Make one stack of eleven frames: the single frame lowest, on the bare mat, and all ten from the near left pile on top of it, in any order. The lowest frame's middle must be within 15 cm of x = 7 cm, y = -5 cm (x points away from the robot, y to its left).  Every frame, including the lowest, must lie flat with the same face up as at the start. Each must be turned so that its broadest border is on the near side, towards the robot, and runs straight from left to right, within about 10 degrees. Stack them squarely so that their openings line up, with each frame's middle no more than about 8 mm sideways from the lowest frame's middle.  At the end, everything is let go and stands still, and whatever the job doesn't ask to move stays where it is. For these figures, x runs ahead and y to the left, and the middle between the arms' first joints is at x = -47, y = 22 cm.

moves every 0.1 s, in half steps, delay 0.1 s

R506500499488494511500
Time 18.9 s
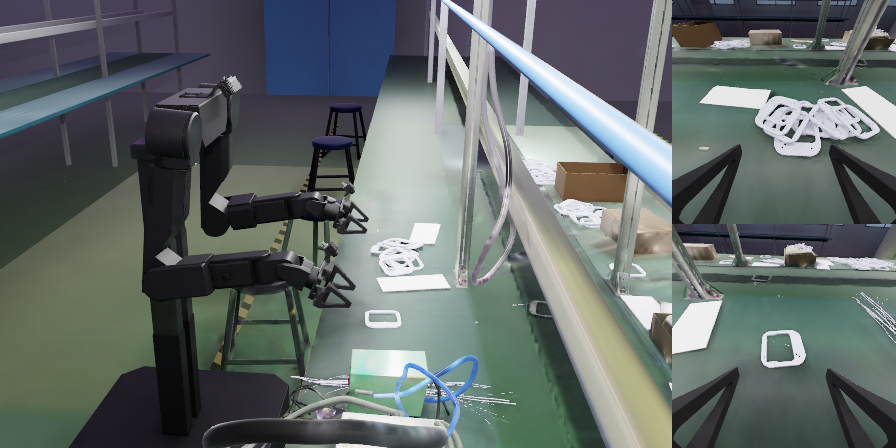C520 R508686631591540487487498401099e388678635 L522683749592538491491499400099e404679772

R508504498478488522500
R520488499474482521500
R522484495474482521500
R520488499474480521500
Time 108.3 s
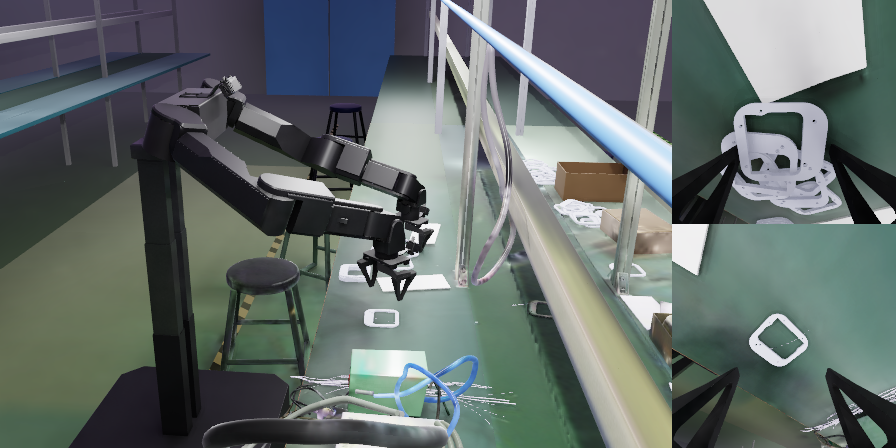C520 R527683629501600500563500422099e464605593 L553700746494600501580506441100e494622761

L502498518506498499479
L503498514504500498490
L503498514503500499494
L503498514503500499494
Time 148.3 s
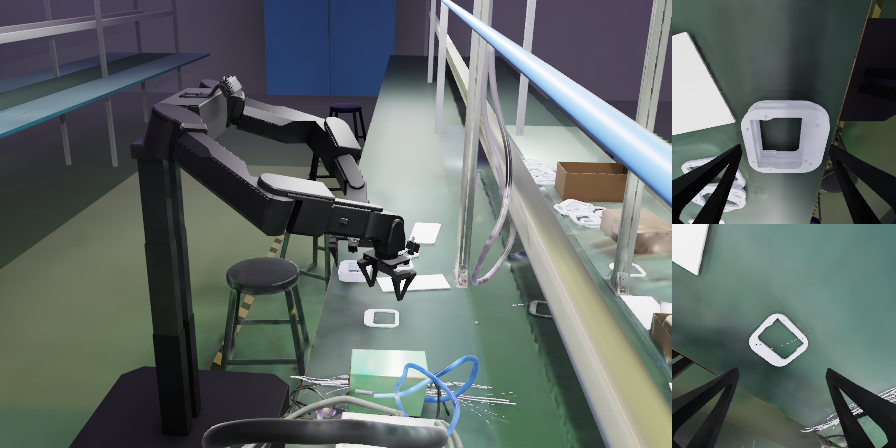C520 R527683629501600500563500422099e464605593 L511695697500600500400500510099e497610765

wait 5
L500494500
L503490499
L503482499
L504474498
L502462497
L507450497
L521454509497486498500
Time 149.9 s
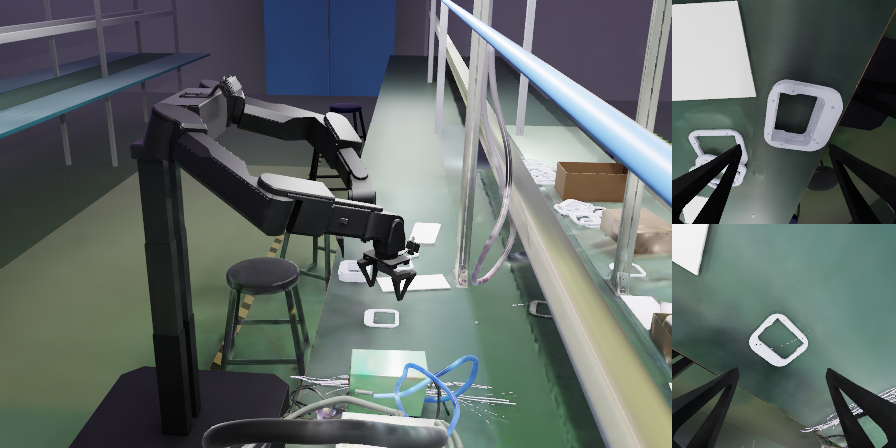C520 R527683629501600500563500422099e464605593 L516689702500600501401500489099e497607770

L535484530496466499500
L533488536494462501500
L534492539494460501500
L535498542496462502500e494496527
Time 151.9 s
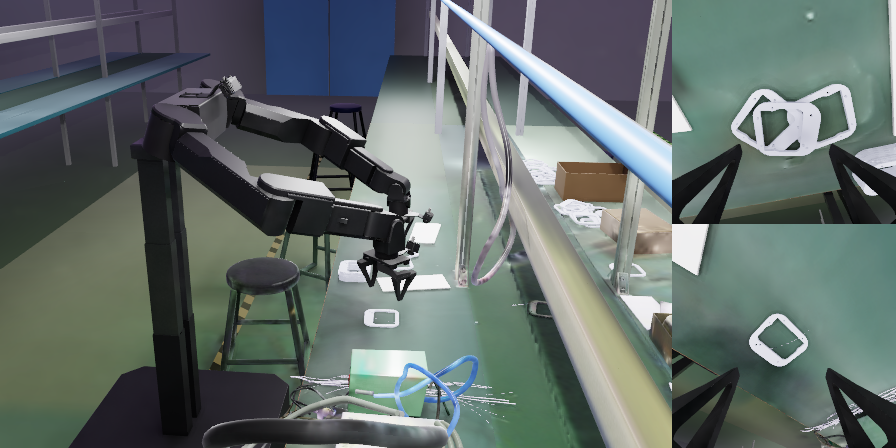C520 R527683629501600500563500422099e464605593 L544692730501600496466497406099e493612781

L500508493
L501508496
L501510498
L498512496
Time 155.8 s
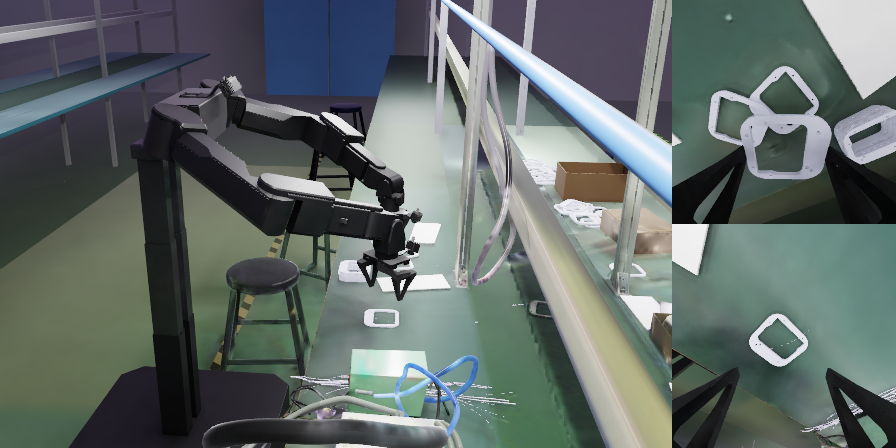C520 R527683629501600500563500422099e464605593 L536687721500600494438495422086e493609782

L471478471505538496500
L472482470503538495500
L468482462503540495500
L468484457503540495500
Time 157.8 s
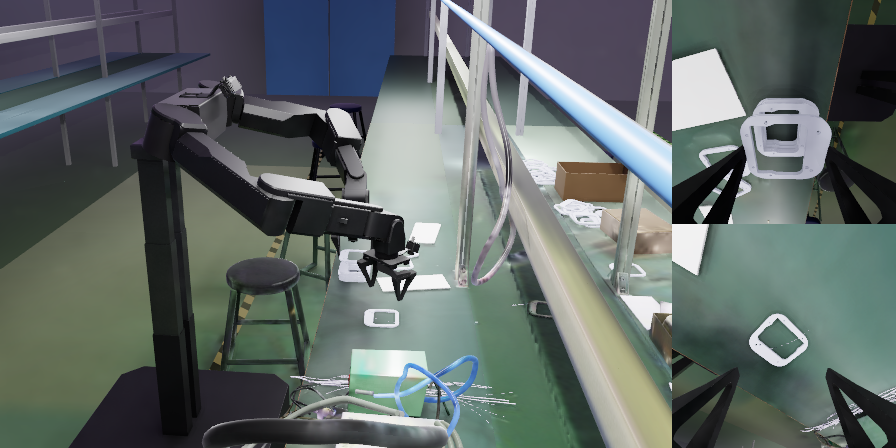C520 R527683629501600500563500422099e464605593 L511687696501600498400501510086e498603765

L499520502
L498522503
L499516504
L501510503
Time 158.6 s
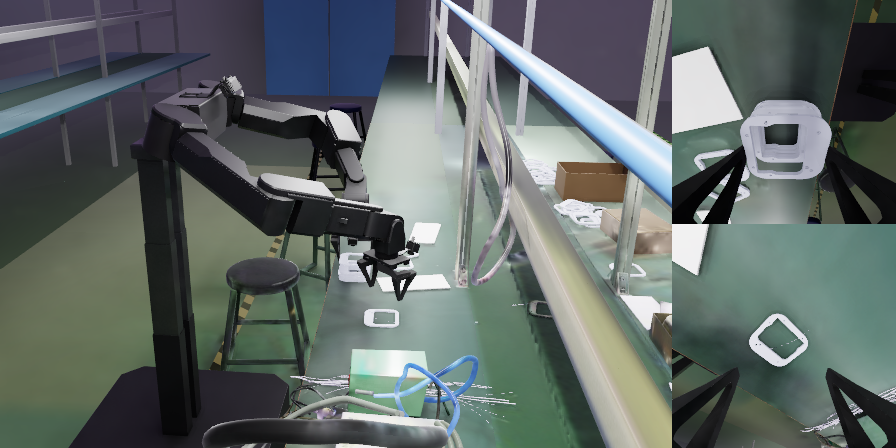C520 R527683629501600500563500422099e464605593 L511690696500600499401501510086e498604764

hold
hold
hold
hold
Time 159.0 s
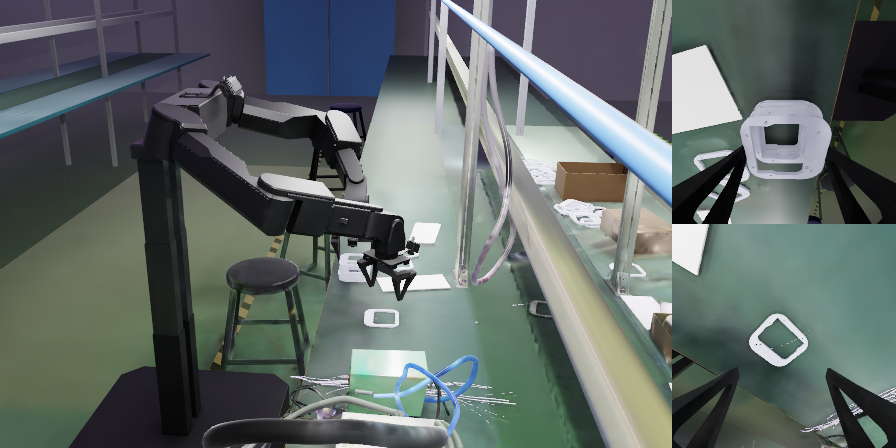C520 R527683629501600500563500422099e464605593 L511690696501600499401501510086e498604763

L500504500
L499510502501500498500
L499510502
L496506499
L497504501
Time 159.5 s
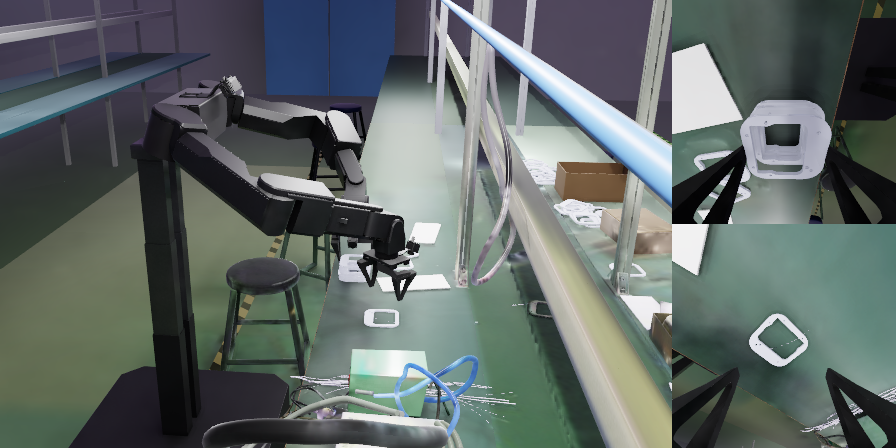C520 R527683629501600500563500422099e464605593 L511691696502600500401502511086e498605763

hold
hold
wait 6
L500506500
L497512501
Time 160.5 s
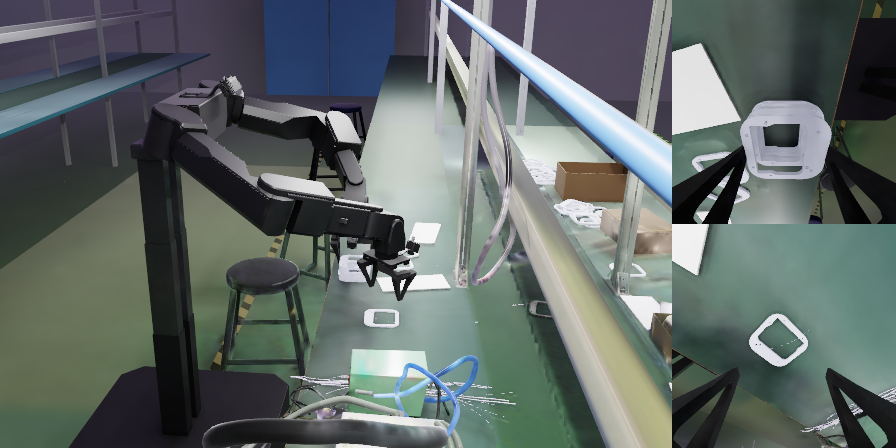C520 R527683629501600500563500422099e464605593 L511692696501600500401501511086e498605763

L497516501
L497510501
hold
L501498496
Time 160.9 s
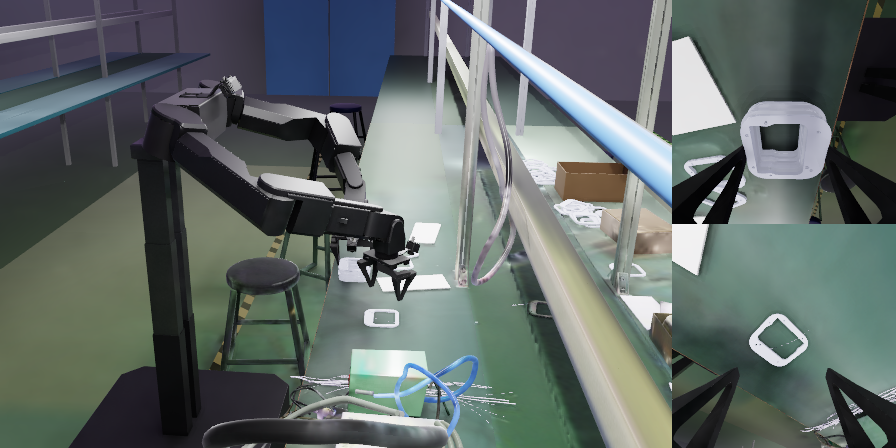C520 R527683629501600500563500422099e464605593 L510694697501600500401501510086e498606763

L501498496
L501498496
hold
hold
hold
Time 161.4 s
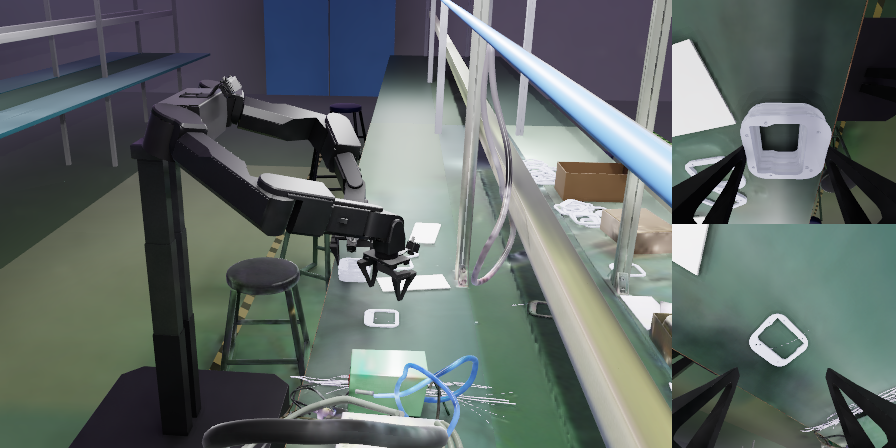C520 R527683629501600500563500422099e464605593 L510694696501600500401501510086e498606762

hold
L501500498500500500515
L500500500500500500515
L502498501500498500511
hold
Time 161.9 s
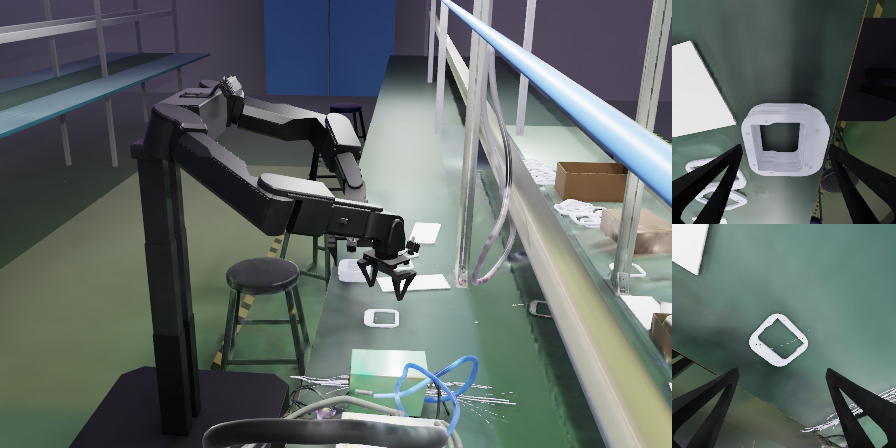C520 R527683629501600500563500422099e464605593 L510694696501600500401501510099e498606762

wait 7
L501494498
L503490499
L503482499
L503478499
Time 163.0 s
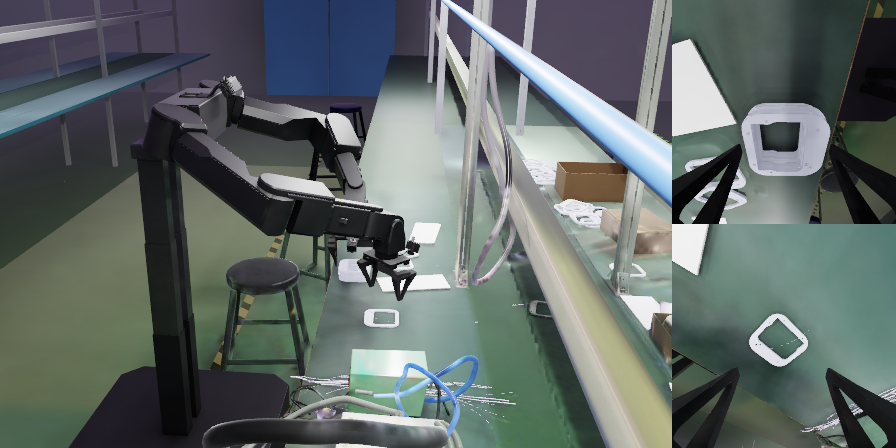C520 R527683629501600500563500422099e464605593 L510694696501600500400501510099e498606762

L506464499
L507454500
L529460521497490498500
L546474542497482498500
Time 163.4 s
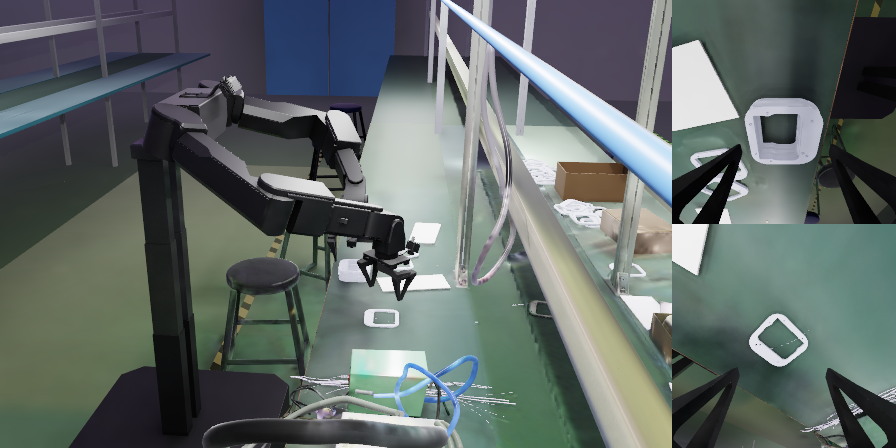C520 R527683629501600500563500422099e464605593 L510690697500600501400500509099e498604764

L547486548497480498500
L552488549497478498500
L558488550497476498500
L555488548497478498500e491502539
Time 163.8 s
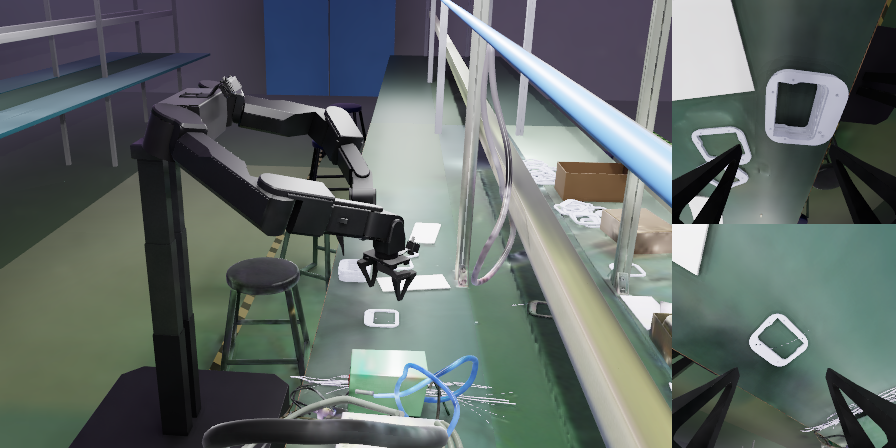C520 R527683629501600500563500422099e464605593 L517689705500600500400500498099e497602771

L559490553497476498500e490504541
L557496552496474499500
L545506551500478500500
L543508555499476502500
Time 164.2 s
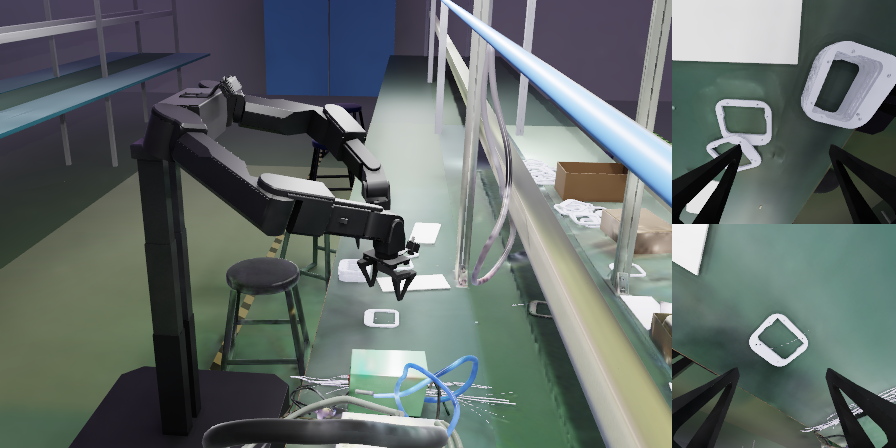C520 R527683629501600500563500422099e464605593 L527686714502600498401502483099e496602777

L545510556496474502500
L541510554497478501500
L542512559499476502500
L546512557496474502500
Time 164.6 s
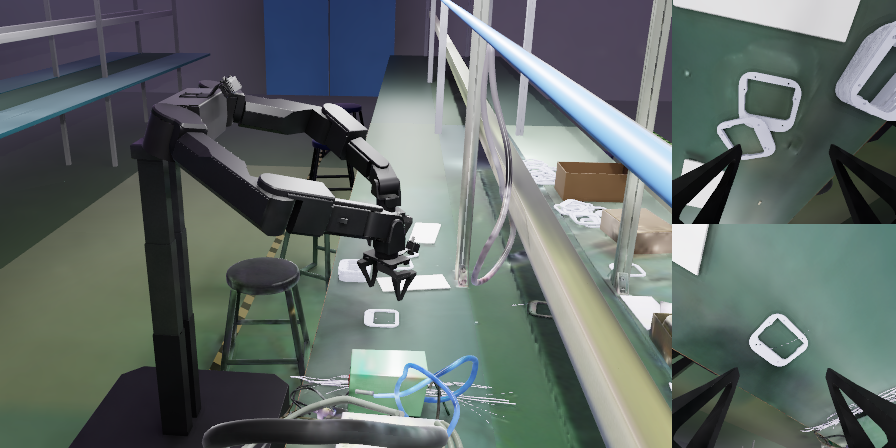C520 R527683629501600500563500422099e464605593 L535687723502600497405501469099e495602780

L542512552497476501500
L539516554499478502500
L532518545498480503500
L530520541499480502500e494524506
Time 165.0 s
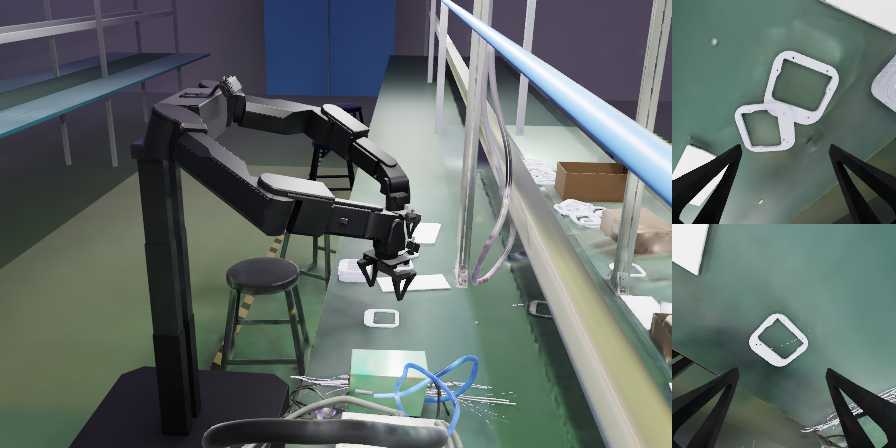C520 R527683629501600500563500422099e464605593 L543689732502600496410500457099e494603782

L527516532497484501500e494522506
L516514520497490501500
L508516513
L502518501
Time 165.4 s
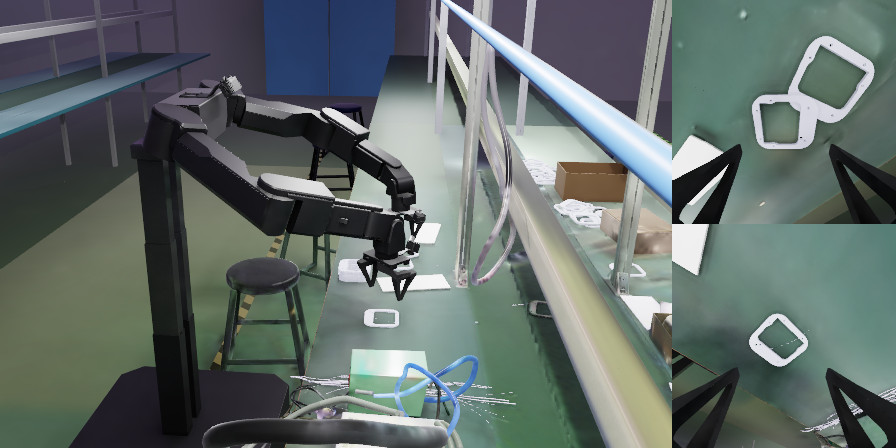C520 R527683629501600500563500422099e464605593 L547691737502600495414499449099e494606782

L497524498
L496524495
L498516492
L499514494
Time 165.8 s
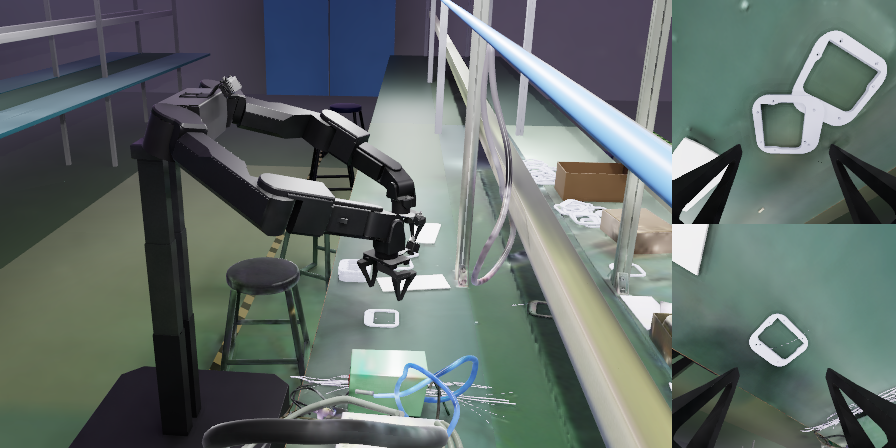C520 R527683629501600500563500422099e464605593 L547694738502600494414499449099e493607782

L498518496
L498522496
L495518497
L496512495
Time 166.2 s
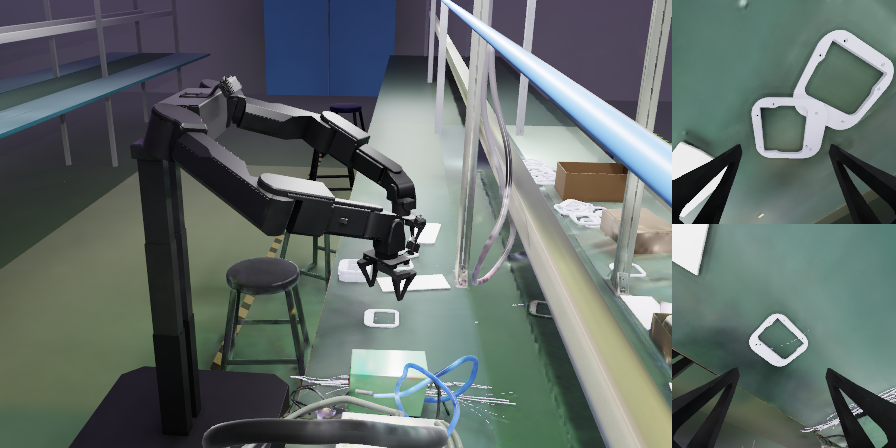C520 R527683629501600500563500422099e464605593 L548696737502600494414499448099e494608781

L498506496
L498506496
L498506496
L498506496
L497506498
L497506498
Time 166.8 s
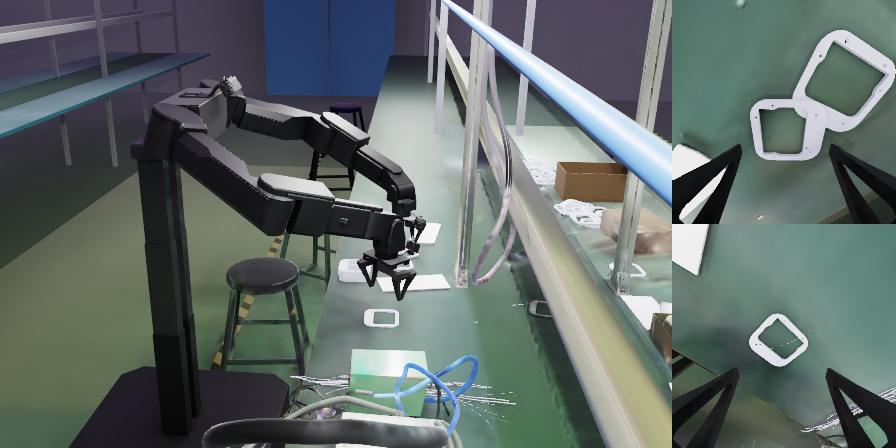C520 R527683629501600500563500422099e464605593 L547697737502600494414499449099e494609780

hold
hold
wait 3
L498506499
L497512498
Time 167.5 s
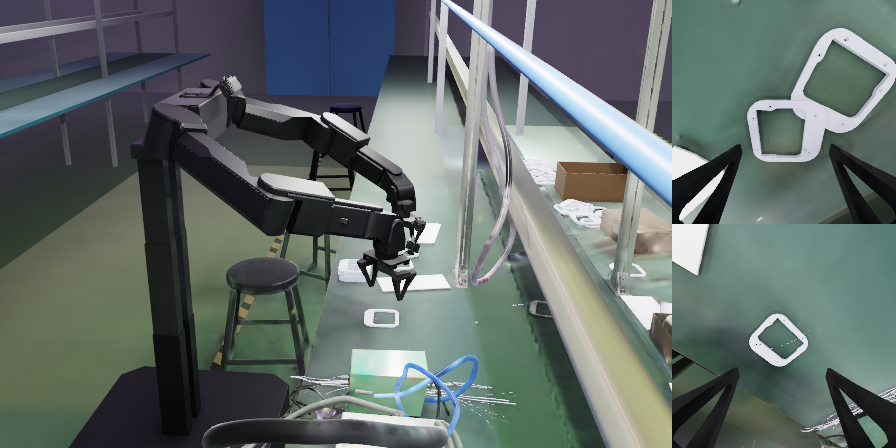C520 R527683629501600500563500422099e464605593 L547697737502600494414499449099e494609780

L494516498
L496510499
L500510500
L504512501
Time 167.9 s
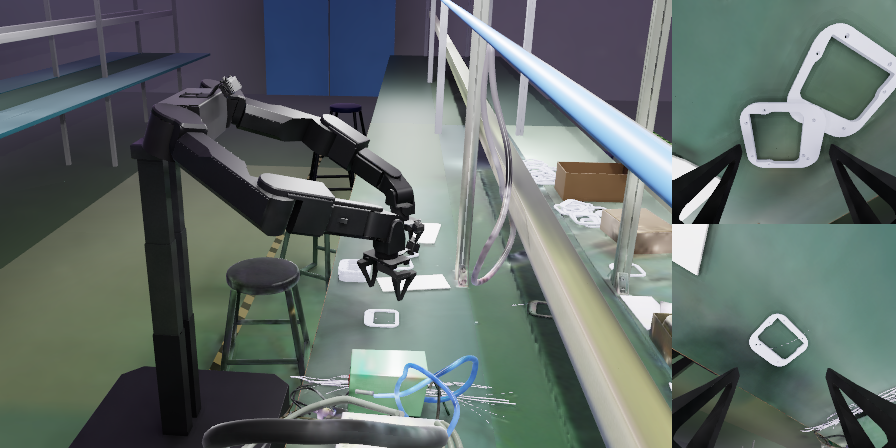C520 R527683629501600500563500422099e464605593 L546699736502600494414498449099e494610779

L502510501
L499506502
hold
hold
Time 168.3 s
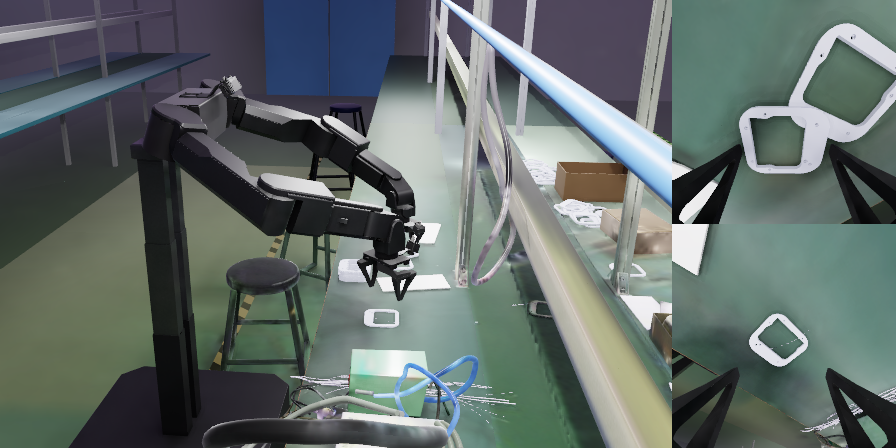C520 R527683629501600500563500422099e464605593 L547701736502600494414498449099e494611778

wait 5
L499500502502502501479
L499500502502502501479
L502500501500500500490
L501498498500500500494
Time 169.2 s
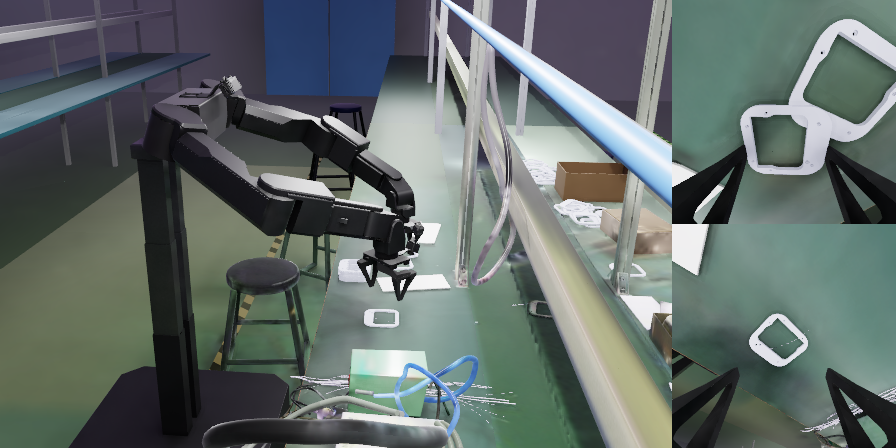C520 R527683629501600500563500422099e464605593 L547701736501600494414498449086e494611778

L500498500500500500494
L501498498500500500494
L500498500500500500504
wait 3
L500490500
L500480500
L499468502
L500454500
L508442503
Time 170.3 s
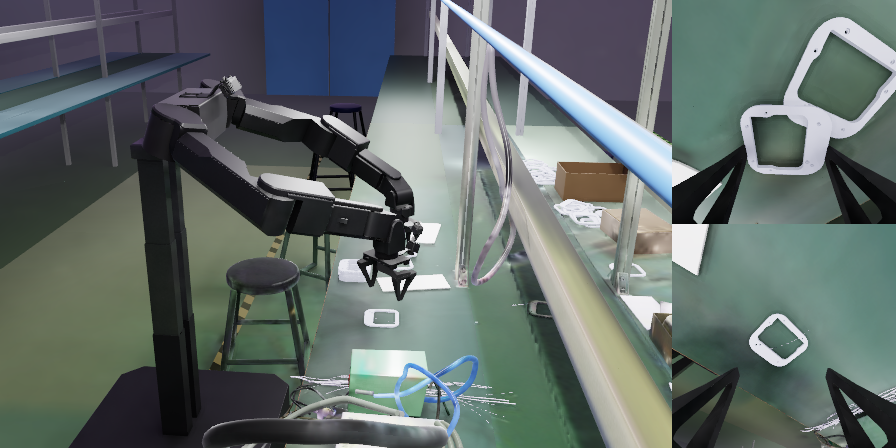C520 R527683629501600500563500422099e464605593 L545699736500600496414498449086e494610779

L509438504
L487436480498512496500
L465432455498524496500
L453442438495530497500
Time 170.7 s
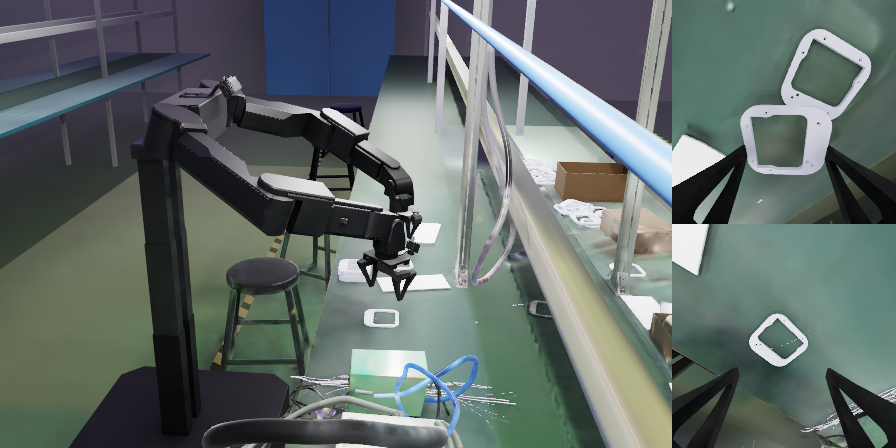C520 R527683629501600500563500422099e464605593 L544690735500600497412498453086e493605783

L453456438496530495500
L463472459498522496500e496498509
L461474457499520497500e498500506
L456478450497520498500
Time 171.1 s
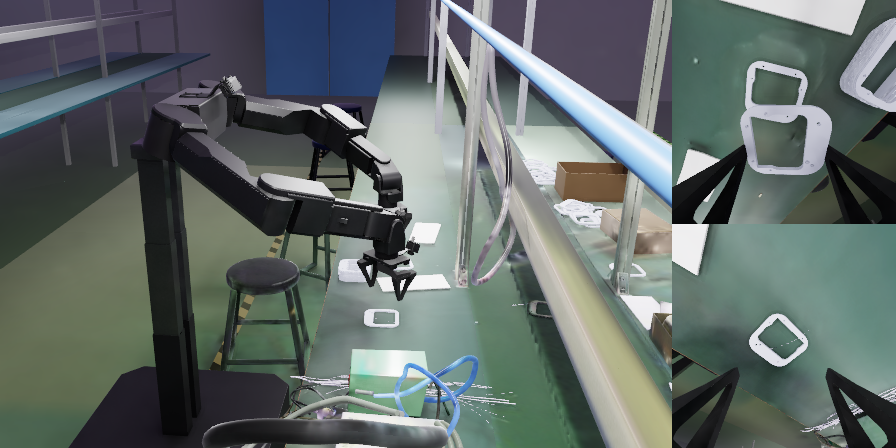C520 R527683629501600500563500422099e464605593 L535684725501600498405500469086e494603784

L459482449497522498500
L455486444497522498500
L450490438498526499500
L451490444497524501500
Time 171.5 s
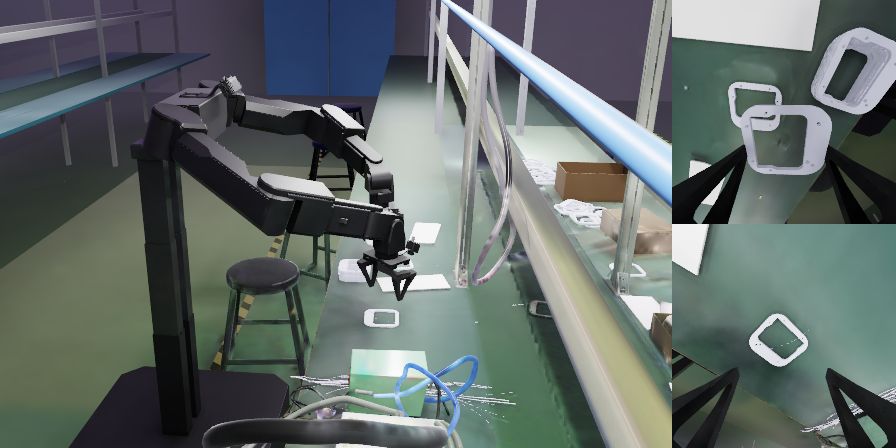C520 R527683629501600500563500422099e464605593 L528682717502600497402501481086e494603782

L453496445498524499500
L448502449501524498500
L450502453500522500500
L453504452498522499500
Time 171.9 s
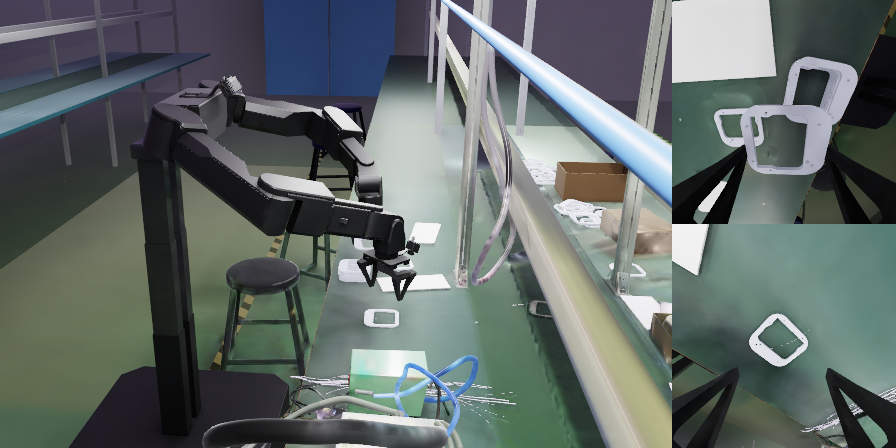C520 R527683629501600500563500422099e464605593 L520681707502600497400502496086e496603777

L460510462501518498500
L460514466502516501500e507500471
L462514467499516502500e506500473
L474508481500512500500
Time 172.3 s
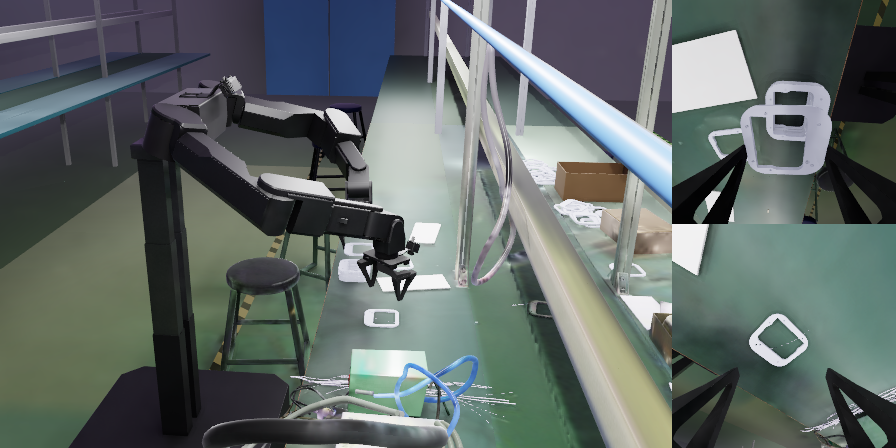C520 R527683629501600500563500422099e464605593 L513683700503600497400503507086e497604772

L489508491
L493514496
L495516497
L492520497
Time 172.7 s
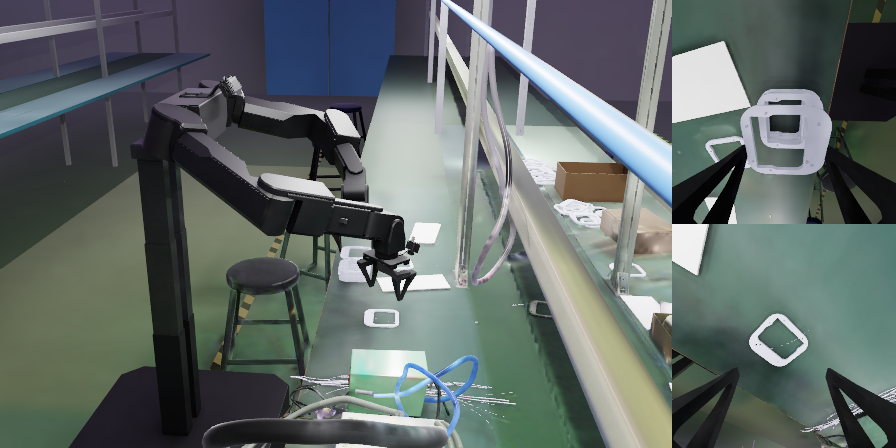C520 R527683629501600500563500422099e464605593 L512685698503600497401504510086e497604770

L493516500
L496518502
L500518500
L497520501
